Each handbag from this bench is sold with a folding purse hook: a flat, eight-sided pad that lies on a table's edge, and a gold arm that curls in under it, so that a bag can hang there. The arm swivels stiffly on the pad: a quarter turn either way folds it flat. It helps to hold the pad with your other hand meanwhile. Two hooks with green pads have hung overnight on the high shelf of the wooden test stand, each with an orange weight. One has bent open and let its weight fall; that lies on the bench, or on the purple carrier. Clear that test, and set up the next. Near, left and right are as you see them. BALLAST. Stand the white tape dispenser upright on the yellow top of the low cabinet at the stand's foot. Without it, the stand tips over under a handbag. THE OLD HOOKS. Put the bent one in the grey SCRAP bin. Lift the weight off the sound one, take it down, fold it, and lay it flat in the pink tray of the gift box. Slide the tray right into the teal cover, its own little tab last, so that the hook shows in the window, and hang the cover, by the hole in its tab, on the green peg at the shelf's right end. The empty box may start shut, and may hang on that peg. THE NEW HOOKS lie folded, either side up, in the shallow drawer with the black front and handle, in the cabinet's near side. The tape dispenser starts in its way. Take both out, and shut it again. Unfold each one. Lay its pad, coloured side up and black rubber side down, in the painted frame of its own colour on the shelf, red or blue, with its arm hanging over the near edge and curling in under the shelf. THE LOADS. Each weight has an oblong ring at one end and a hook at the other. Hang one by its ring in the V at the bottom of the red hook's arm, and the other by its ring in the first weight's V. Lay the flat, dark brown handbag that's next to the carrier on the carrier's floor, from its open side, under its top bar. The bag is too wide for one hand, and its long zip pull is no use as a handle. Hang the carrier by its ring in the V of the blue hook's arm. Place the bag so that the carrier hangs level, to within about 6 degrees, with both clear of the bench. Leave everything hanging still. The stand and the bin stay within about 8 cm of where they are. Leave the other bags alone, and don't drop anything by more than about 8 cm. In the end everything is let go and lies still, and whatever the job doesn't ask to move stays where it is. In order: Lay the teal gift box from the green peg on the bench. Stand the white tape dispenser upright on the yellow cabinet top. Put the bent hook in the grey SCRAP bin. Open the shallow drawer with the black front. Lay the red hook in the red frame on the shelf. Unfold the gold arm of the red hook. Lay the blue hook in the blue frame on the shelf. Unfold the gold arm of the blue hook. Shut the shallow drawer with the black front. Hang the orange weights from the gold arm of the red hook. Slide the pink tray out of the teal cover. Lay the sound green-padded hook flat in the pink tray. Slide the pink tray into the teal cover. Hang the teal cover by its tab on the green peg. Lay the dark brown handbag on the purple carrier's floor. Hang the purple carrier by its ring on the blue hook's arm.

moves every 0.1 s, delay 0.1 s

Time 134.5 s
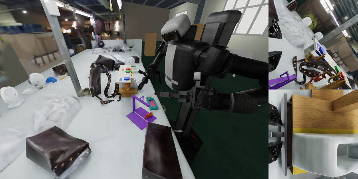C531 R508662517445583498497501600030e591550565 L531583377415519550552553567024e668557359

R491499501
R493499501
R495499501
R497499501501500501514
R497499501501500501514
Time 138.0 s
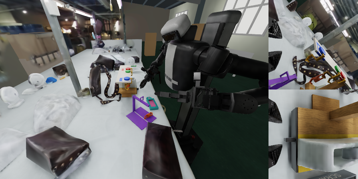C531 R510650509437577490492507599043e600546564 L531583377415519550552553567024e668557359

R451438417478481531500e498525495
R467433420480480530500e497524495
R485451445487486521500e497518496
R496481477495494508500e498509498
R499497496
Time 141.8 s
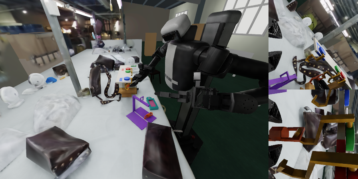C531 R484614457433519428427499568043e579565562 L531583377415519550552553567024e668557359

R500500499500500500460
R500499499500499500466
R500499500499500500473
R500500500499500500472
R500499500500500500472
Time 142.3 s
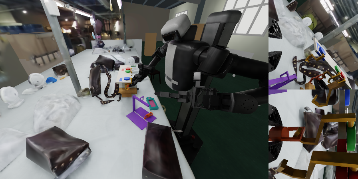C531 R484614457433519428427500568028e579564562 L531583377415519550552553567024e668557359

R500493501
R500488502
R500487502
R500492501
R500497500
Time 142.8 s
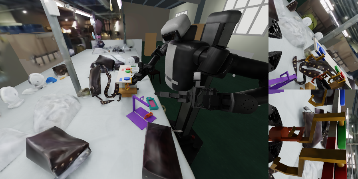C531 R484611458434520428426500568028e578561563 L531583377415519550552553567024e668557359

R500498500
R500498500
R500498500
R500497500
R500498500
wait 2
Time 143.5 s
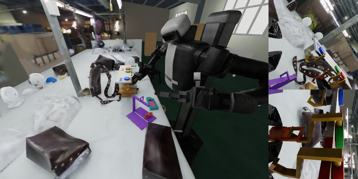C531 R484611458433519428426500568028e578560563 L531583377415519550552553567024e668557359

hold
R501501500
R503502501
R506502501
R508502501
R509500500
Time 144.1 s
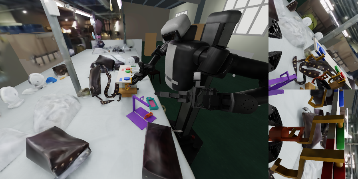C531 R485611458433519428427500568028e578560564 L531583377415519550552553567024e668557359

R509500500
R508501500
R506501500
R506500500
R505500500
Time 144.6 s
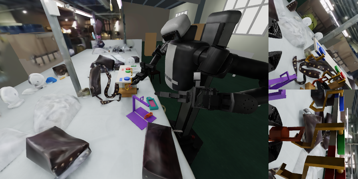C531 R489611459433519428427500568028e580558564 L531583377415519550552553567024e668557359

R504500500
R507497500
R511493499
R511493499
R507497500
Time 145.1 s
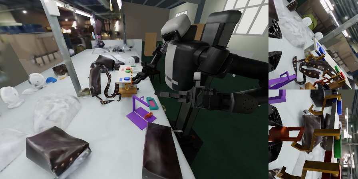C531 R493609459433519428427500568028e580556565 L531583377415519550552553567024e668557359

R502500500
hold
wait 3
L502512501501502497500e498502496
L507543505503507487500e491509485
L516579509506513475500e483516472
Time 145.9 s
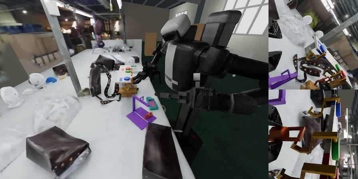C531 R493609459433519428427500568028e581555565 L532590378420525554559548566024e666559355

L529597513508517468500e475519463
L539596514508519466500e472517462
L542579511507517470500e473513467
L530549506505511480500e481508478
L513520502502505491500e492504491
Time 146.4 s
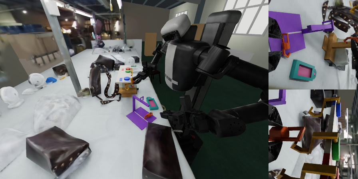C531 R493609459433519428427500568028e581555565 L549631383457548577588502548024e657565342

L502504501
hold
hold
hold
R500503503500501500490e503502499
R498513510502505501490e509509497
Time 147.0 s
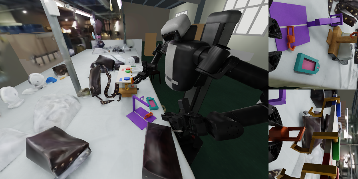C531 R493610460432520429427499569028e583557564 L550632384459549577588500547024e655566340

R497526517505510503490e516518493
R499538520507514503490e521526488
R503544516507515503490e524534483
R509544505506515504490e524540477
R514540490505513505490e520544471
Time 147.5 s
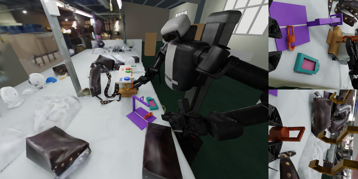C531 R493627467417521448445485582028e590568558 L550632384459549577588500547024e655566340

R518533473503510506490e516545467
R519522460502508507490e510543464
R520511452500505508490e505539465
R519501450498502508490e501532468
R515497458498501507490e499524474
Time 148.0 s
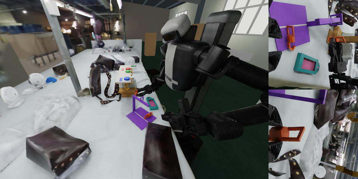C531 R503636448409510460459475588028e596587543 L550632384459549577588500547024e655566340

R509496473499500504490e499514484
R504498488e500506493
R500499497
hold
hold
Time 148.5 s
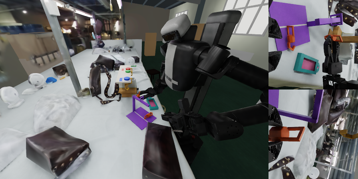C531 R505636443409507460460475588028e596593535 L550632384459549577588500547024e655566340

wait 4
R500505496498503498490e500506492
R501520485493510494490e497520473
R505534463488516490490e490535448
R512536437487516488490e480540429
R517524420488512490490e473535423
R518510422492507494490e471524431
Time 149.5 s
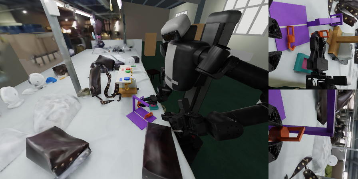C531 R509650424403518482481495598028e592604516 L550632384459549577588500547024e655566340

R513501445496503497490e478512453
R505498475e490504480
R501501495
hold
hold
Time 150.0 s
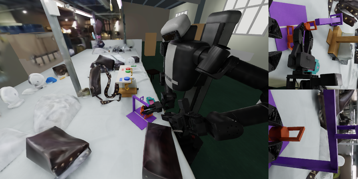C531 R513650410403521484484499599028e586609500 L550632384459549577588500547024e655566340

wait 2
R504502496
R508503492
R511504490
R512503491
R513502491
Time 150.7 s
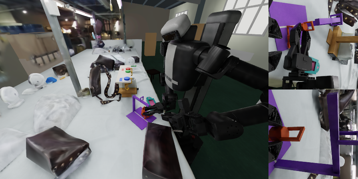C531 R516651407403520484484499599028e587609497 L550632384459549577588500547024e655566340

R509500494
R509498494
R510495494
R509495493
R505494497
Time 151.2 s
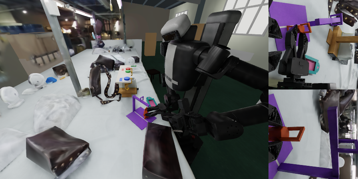C531 R520649404403520484484499599028e588609497 L550632384459549577588500547024e655566340

R501491499
R500493501499495500490
R499497503499490500490
R498499506500485500490
R497495505500482500490
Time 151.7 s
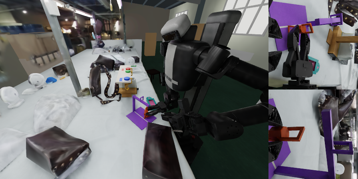C531 R520647404407521468468500595028e586608505 L550632384459549577588500547024e655566340

R497494505500485501490
R498494503500489501490
R500493501500486500490
R501492502500482500490
R502491504500482501490
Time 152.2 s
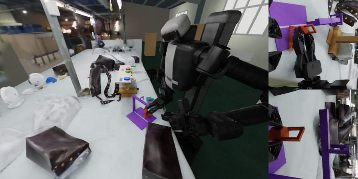C531 R521645405420521444443500582028e577603522 L550632384459549577588500547024e655566340

R503491503500483501490
R504490503499484501490
R504490504499484501490
R504491504500486500490
R503492504500488500490
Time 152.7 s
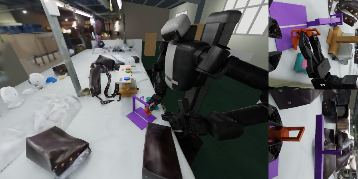C531 R524642406438521424422500563028e568596535 L550632384459549577588500547024e655566340

R504492503500489501490
R504493504500490501490
R504493504500490500490
R505492505499490500490
R506490506499492500490
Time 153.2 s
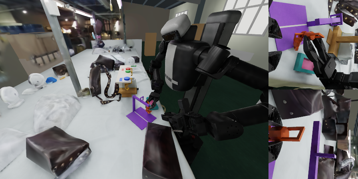C531 R527639408453520414412499548028e563589542 L550632384459549577588500547024e655566340

R507489507500493500490
R507489505500494500490
R506491505500495500490
R507493505500495500490
R508492506500494500490
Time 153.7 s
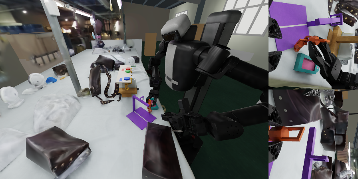C531 R530635411461521410408499539028e561584547 L550632384459549577588500547024e655566340

R509490507499494500490
R509489507499494500490
R509490506500494500490
R507489505499495500490
R505489504499496500490
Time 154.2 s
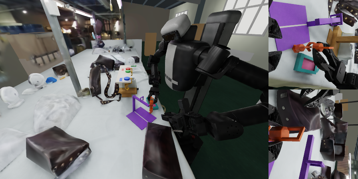C531 R534632414471521407404499530028e560578551 L550632384459549577588500547024e655566340

R504487504
R503484503499498500490
R503483503499498500490
R502486503
R500491501
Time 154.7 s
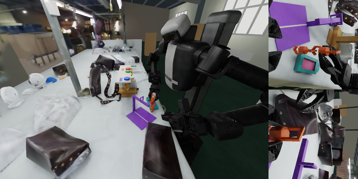C531 R536626417474521406403500526028e559574554 L550632384459549577588500547024e655566340

R499496500
R498498500
R498497500
R498497500
R499497500
R500497499
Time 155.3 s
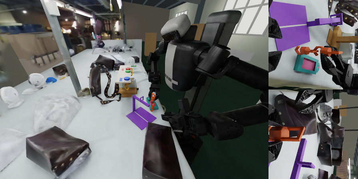C531 R536625417474520406403500526028e559573555 L550632384459549577588500547024e655566340

R500498499
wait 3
R499499500e500500500
R496497500e502500500
R493495500498501499490e505502500
R489495501498503499490e508503500
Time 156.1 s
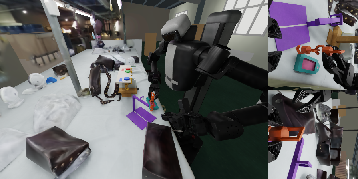C531 R535623416474519405404500526028e560574555 L550632384459549577588500547024e655566340

R485494502497504498490e511504500
R481492505497505498490e514504501
R478491508497506498490e517503501
R475491511497507498490e520503501
R473491516496508498490e522502502
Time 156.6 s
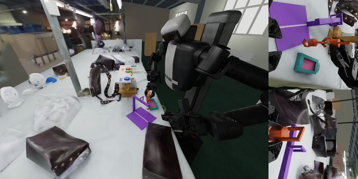C531 R523618420465514407407505536028e568574556 L550632384459549577588500547024e655566340

R471493521497509498490e524500502
R469495527498509498490e525498503
R469496533499509499490e526495504
R470497538500510499490e527492504
R472500542501510499490e527490505
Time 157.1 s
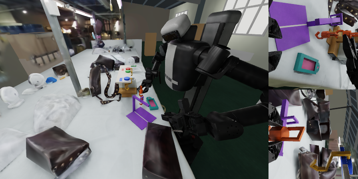C531 R509615432453511413413508548028e579573557 L550632384459549577588500547024e655566340

R475500545502509499490e526488505
R477499548503509500490e525485505
R479500549503509500490e524483505
R483499548503507500490e522483504
R486500547505506500490e520481504
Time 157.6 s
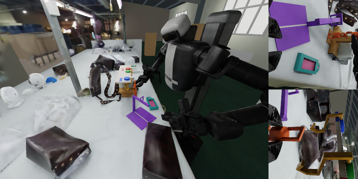C531 R497613454441514420420506560028e590566560 L550632384459549577588500547024e655566340

R489499544505506500490e518481504
R492498538505505500490e515482503
R495498532504504500490e512484503
R496498526504503500490e509486502
R498499520503502500490e507490502
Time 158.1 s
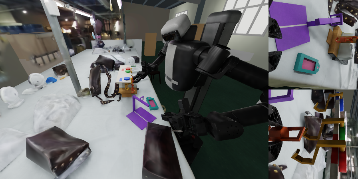C531 R493611471435519426425500566028e597559561 L550632384459549577588500547024e655566340

R499500512e504494501
R500502506e501497500
R500502503
R500502502
R500502501
